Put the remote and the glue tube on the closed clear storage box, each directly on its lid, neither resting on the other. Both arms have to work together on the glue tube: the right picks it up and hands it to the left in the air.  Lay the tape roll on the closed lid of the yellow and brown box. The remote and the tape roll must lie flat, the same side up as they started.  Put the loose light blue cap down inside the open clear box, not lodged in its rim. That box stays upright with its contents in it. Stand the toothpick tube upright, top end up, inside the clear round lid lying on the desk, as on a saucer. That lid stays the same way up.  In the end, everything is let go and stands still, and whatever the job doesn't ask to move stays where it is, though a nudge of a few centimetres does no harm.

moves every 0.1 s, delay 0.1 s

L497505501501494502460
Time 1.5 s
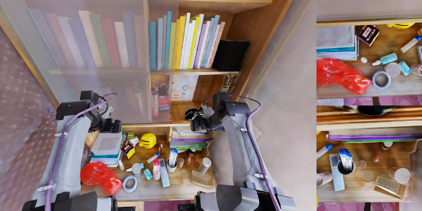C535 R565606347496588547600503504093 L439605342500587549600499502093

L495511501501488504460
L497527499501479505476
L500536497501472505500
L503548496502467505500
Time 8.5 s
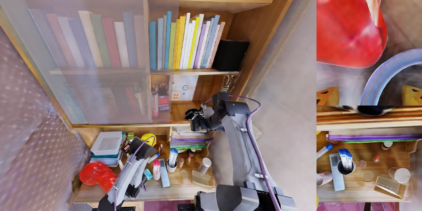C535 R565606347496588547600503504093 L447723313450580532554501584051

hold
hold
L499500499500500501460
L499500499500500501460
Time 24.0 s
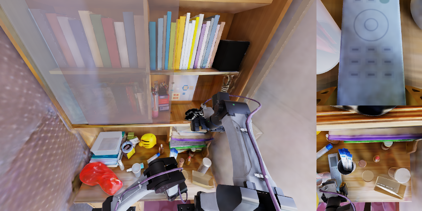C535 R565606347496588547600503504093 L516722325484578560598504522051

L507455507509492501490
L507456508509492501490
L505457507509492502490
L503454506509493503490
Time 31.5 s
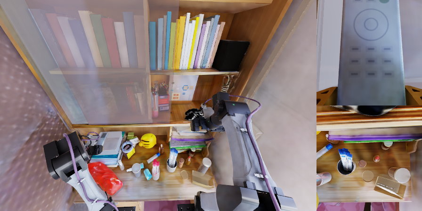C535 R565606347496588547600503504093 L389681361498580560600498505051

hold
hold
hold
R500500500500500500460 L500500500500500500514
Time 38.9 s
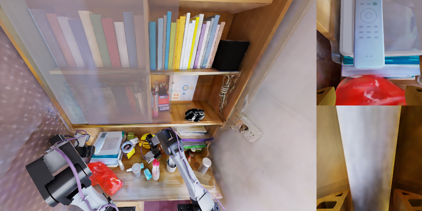C535 R501723372507599508439498579027 L390660346499579561600498505052

R501500500500500499473
R501500500500500499473
R501500500500500500473
R501491495498500499490
R501481490497499498490
R496473489497499500490
R492464488496499503490
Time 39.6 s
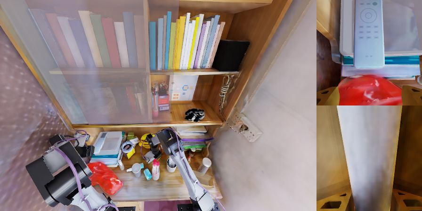C535 R502723371508599506439500579027 L390660346499579561600498505051

R485455498500501513490
R477446511505503523490
R467444514507504532490 L510505494496495494500
R459446517508505539490 L520510488492491488500
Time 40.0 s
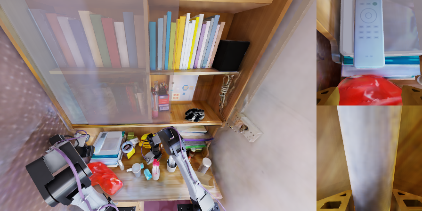C535 R500716367496600502440496580027 L390660346499579561600497505051

R441444512507502544490 L535511483488484479500
R423439507506500547490 L547512477485478472500
R412430504508496550490 L563507476483475465500
R409421502511492552490 L572503476483474460500
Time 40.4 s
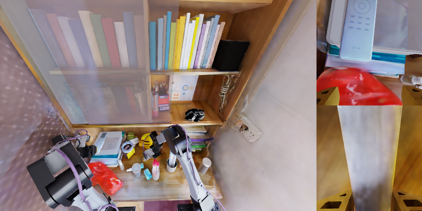C535 R488708366461592502448477582027 L398661343506582557595478522051

R412416495512488552490 L576501476483474457500
R417413492514485552490 L579501475484474454500
R424415487514483550490 L582498476485477452500
R429416483514481548490 L584494477486479452500
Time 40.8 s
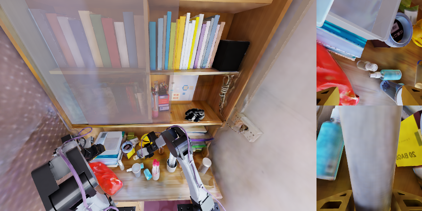C535 R468697360428569500454452575027 L416659340524582552574450545051

R437420483514482543490 L582491479489484454500
R445424484513482539490 L578488479491488457500
R459438489511487529490 L560491482493493467500
R471452492508491521490 L544495485495496477500
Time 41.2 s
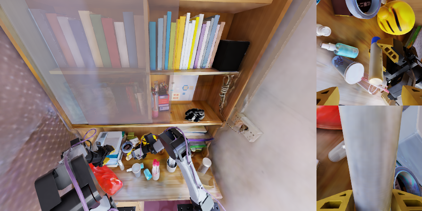C535 R454683356410543493463433564027 L436656336545572553545430556051

R481466495505494514490 L529498489496498485500
R486473496504496510490 L522500490496500490500
R488477496503497508490 L516500492496501493500
R489479496503497507490 L515501491496501494500
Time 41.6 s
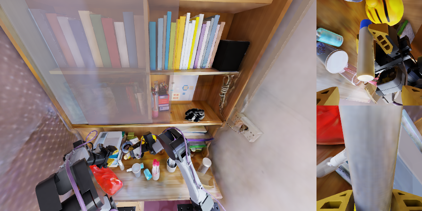C535 R452680355408538492465429562027 L439655336549568555538427557051

R490480496503497507490 L514502491496501495500
R490480496503497507490 L514502491496501495500
R491482497503497506490 L513502492496501495500
R494485499502498504490 L509502493497501496500
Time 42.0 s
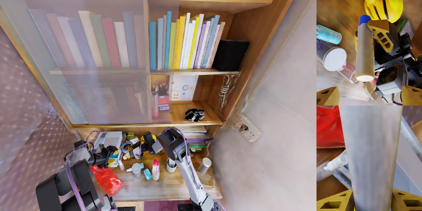C535 R450677354407535490467428560027 L442655335551567553537427557051

R497488501502499503490 L505501495497500498500
R498490503 L503501497
R499491503
R499493503
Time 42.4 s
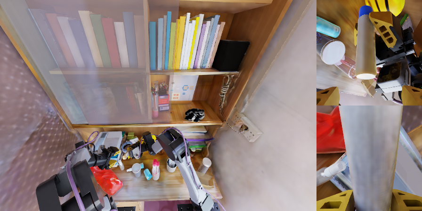C535 R449676354406533489467427560027 L443655334553567552535427559051

R499493503
R499494503
R499494502
R499494502
R499495502
R500497502
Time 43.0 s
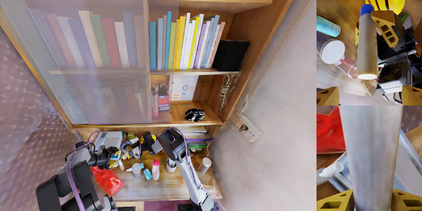C535 R449675354406532489468426559027 L443655334553567552535427559051

hold
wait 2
L500504506501500501500
L501508511503499501500
L504514515503499502500
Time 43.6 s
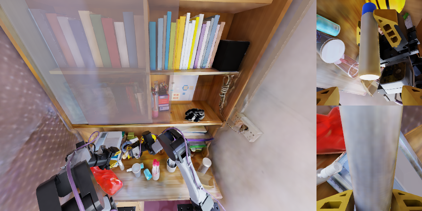C535 R449675354406532489468426559027 L445656334554567551534427559051

L504517518502499502500
L504516518502499503500
L502515518502499503500
L501514516502498502500
